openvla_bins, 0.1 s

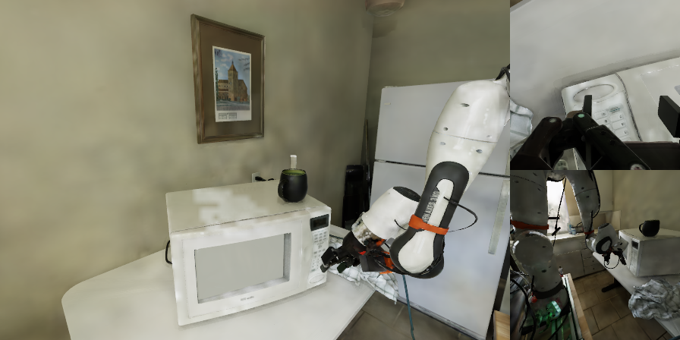R 244 318 789, -39 76 51, -90 -20 -40, 67. Camera 624, -1 -97 -23

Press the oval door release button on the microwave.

128 135 133 131 129 127 95
